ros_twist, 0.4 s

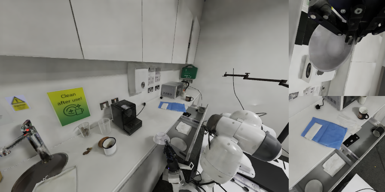R 385 350 83, 63 -38 68, -63 26 73, 8. Camera 220 784 605, 61 -71 -35, -76 -65 0

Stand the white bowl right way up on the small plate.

twist: {linear: {x: -0.031, y: -0.085, z: 0.063}, angular: {x: 0.58, y: 0.82, z: -0.57}}
gripper: {position: 0.000}
